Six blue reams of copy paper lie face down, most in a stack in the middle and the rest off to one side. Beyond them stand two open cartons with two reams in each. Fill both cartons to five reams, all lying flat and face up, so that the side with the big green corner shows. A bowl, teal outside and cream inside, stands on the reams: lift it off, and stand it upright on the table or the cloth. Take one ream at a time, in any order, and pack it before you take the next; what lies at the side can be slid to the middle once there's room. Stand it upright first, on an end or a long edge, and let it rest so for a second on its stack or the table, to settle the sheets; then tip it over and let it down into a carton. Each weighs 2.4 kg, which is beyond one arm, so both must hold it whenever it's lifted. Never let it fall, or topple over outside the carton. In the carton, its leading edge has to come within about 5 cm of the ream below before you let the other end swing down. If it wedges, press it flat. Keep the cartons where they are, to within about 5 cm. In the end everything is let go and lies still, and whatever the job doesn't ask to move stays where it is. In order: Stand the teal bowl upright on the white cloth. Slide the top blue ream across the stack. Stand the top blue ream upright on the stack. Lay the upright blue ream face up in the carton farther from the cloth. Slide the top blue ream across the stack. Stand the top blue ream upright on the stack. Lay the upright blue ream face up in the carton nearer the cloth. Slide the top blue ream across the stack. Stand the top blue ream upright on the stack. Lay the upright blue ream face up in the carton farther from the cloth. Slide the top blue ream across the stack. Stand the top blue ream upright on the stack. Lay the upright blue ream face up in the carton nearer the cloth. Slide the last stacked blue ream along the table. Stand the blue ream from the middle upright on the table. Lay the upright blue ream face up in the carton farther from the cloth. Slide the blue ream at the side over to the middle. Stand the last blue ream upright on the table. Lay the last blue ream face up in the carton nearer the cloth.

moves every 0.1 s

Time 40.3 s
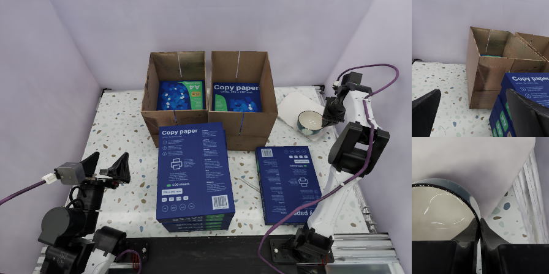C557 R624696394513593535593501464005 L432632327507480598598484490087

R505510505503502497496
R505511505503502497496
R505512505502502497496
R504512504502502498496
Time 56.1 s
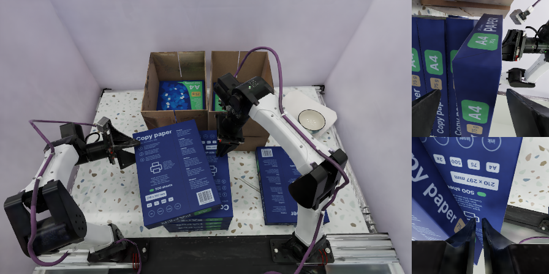C557 R508655337468595499595532500011 L444656343589519541517402509087

R502500502
R499502503
R498502502
R498502502
R498502502
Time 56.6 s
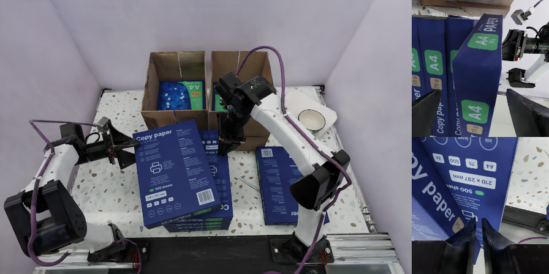C557 R508654337468595501595532501011 L444656343589519541517402509087

R498502501
R498502501
R499502500
R499502500
R499502500
R501494498499504506500 L503499501501498501500
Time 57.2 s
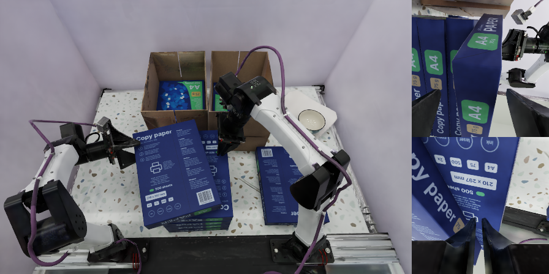C557 R508655338467595501595533501011 L444656343589519541517402509087

R503486495500508512500 L507499502502497501500
R505477493501512518510 L510499502503496501500
R503463492503515524510 L510497506504496501500
R499454493506515528513 L510497510503496500500
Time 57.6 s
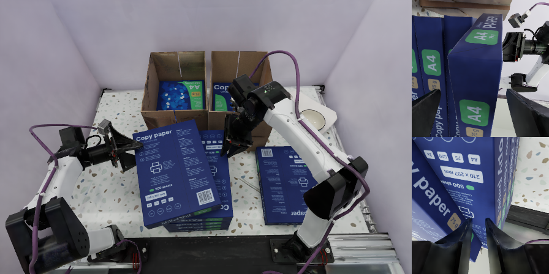C557 R512652336458591504590542491021 L447656341588518545517402507087

R496455493506513530507 L509498512502495498500
R495460494505511530511 L509498512501494497500
R494462496505510530507 L510497511501494496500
R494461498506508530511 L507495511502495497474
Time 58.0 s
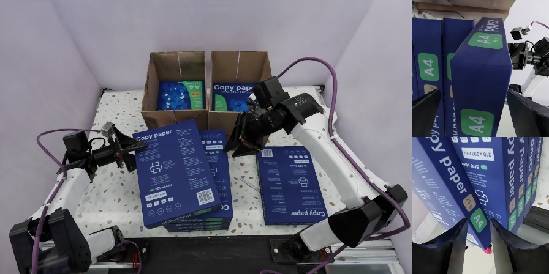C557 R514644334439578514576563483033 L450657342586516548513401509084

R493459498508507531507 L503494511503497498474
R493458501510504531511 L500495511503498500460
R492458503511503531507 L499498508502498501460
R491459508513499531511 L500501506500498501460
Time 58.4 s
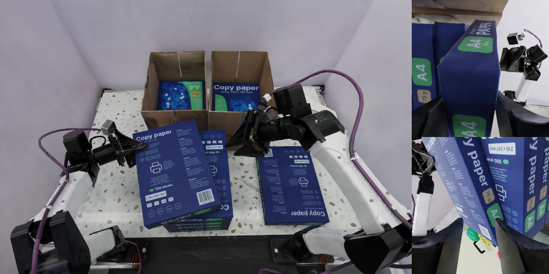C557 R515636333423559525557580483046 L450655343586513549511401507053

R490461511515497530507 L500503506500498501460
R488464516517494529511 L500503506500498501460
R486465520519492528507 L500503506500498501460
R485466522521489526511 L499494506505498501490
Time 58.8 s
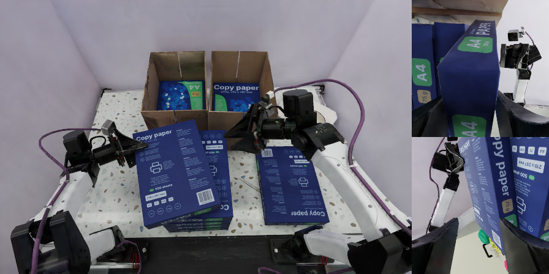C557 R513632338412537529536593493058 L451655343586512549511401506053

R486467523523487524506 L499484507509498501490
R486471523523485522510 L498475507514499501490
R486476521523484520506 L498467507517499501490
R485480515523482517511 L497458507521499501490
